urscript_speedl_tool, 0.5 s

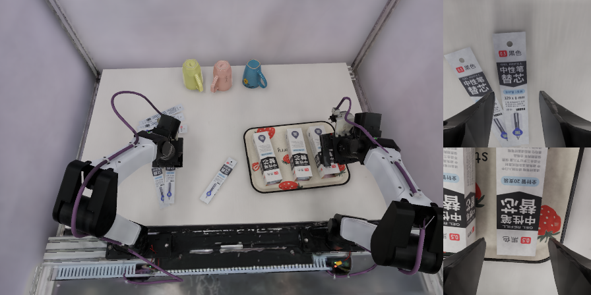R 362 818 379, -9 88 47, 98 1 17, 73. L -193 866 380, -5 94 33, 100 5 1, 48. Camera 907, -1 89 46, 100 1 0

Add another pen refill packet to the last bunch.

speedl(in_tool([0.000, 0.000, 0.000, 0.00, 0.00, 0.00]), a=5) # right
rq_move(29) # right
speedl(in_tool([-0.001, -0.001, 0.001, -0.01, 0.01, 0.00]), a=5) # left
rq_move(104) # left
